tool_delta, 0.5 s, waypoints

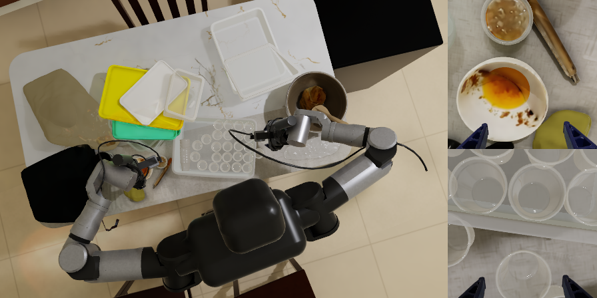R 176 1352 157, -37 93 -4, -11 0 99, 59. L -337 1285 5, 8 100 4, 45 0 -90, 59. Camera 1410, 0 100 8, 100 0 0

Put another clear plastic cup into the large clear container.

R494500515500500501479 L500500500500500500501
